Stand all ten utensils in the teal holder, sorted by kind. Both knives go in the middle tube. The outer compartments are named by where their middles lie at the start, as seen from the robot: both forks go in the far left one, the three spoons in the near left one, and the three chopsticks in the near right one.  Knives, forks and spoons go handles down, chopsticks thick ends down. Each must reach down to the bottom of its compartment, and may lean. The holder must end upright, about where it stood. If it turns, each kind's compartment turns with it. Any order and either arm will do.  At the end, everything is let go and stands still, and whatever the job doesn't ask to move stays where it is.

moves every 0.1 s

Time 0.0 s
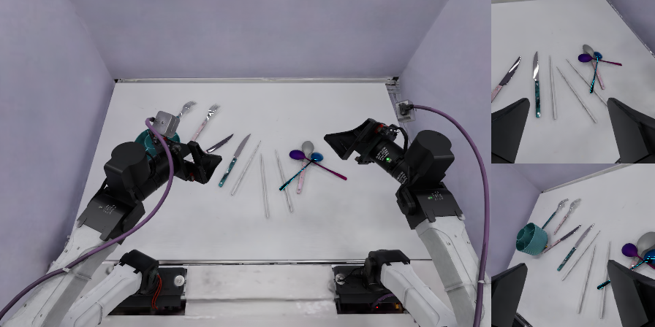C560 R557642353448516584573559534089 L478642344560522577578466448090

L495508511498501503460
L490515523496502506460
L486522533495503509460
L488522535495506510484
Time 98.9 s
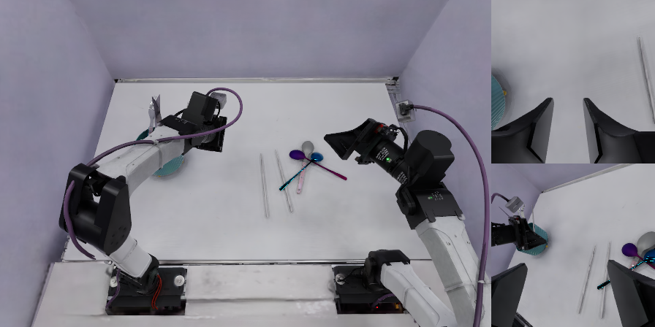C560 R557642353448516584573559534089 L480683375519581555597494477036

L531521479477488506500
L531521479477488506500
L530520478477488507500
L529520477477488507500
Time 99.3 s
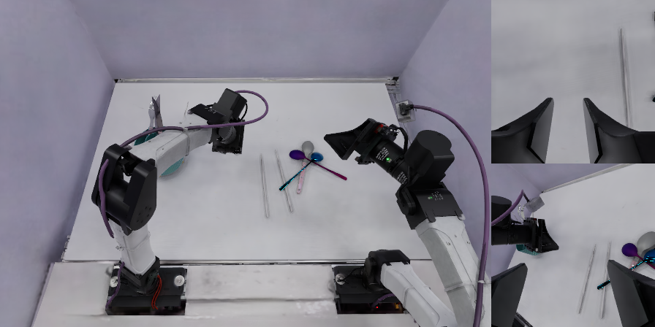C560 R557642353448516584573559534089 L493689372513591540599492485036

L530519476477489508500
L529519474477490508500
L530519473476490508500
L517514475481492507500
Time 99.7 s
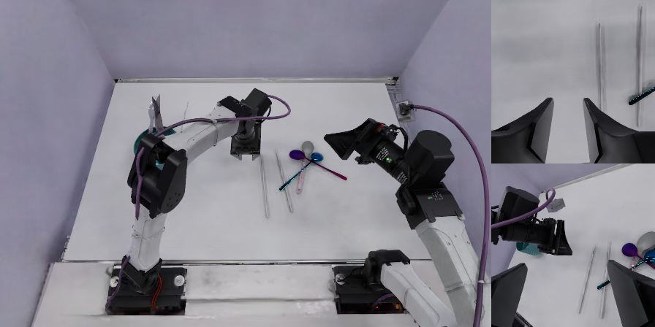C560 R557642353448516584573559534089 L505694370507596526600494494036

L515513474481493506500
L512510473482494506500
L517508477483494505500
L512508478486496505500
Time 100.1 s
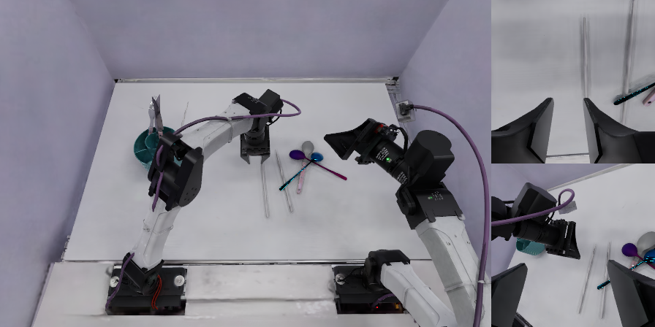C560 R557642353448516584573559534089 L510697368505598517600495499036

L508508476486496506500
L505506477487497506500
L506504482488497505500
L505505481488497505500
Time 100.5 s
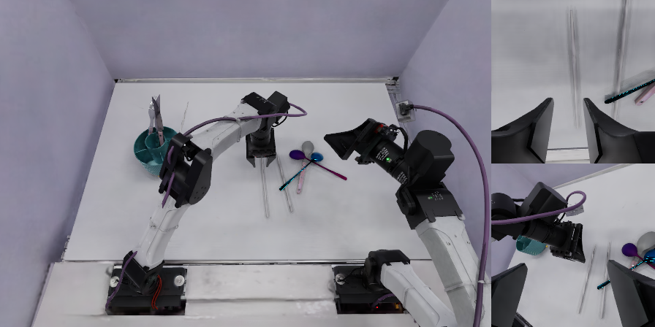C560 R557642353448516584573559534089 L514699367504599510600496502036

L504505479488498506500
L503505480489498506500
L503504480489498506500
L502504480490498505500
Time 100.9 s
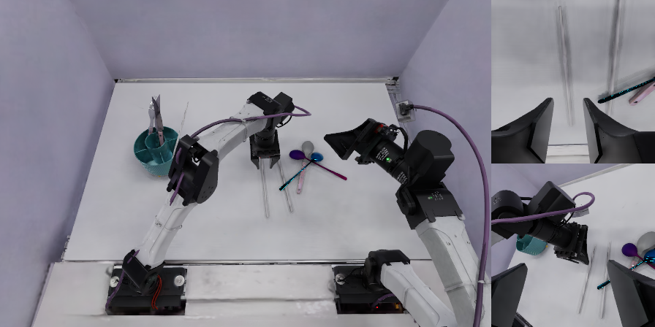C560 R557642353448516584573559534089 L517701365503600505600497504036

L499503481491499505500
L496502481492499505500
L496501483493499505500
L496501485494500505500
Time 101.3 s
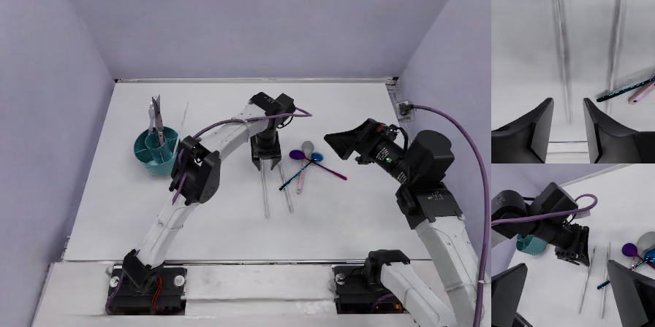C560 R557642353448516584573559534089 L518701364502600503600498505036

L496501486494500505500
L496501486494500505500
L496502487494500504500
L495501489495500504500
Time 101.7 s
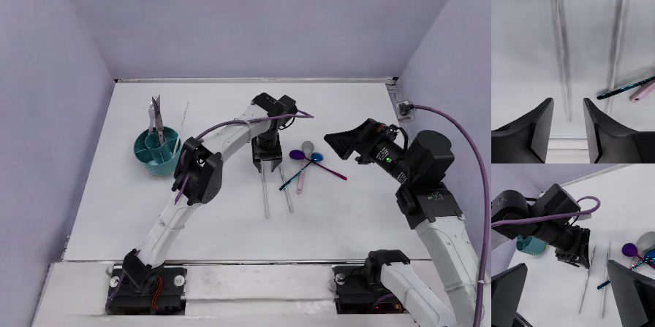C560 R557642353448516584573559534089 L518701362500600499600500504036

L495500492497500502500
L497499497
L498499499
L498499499
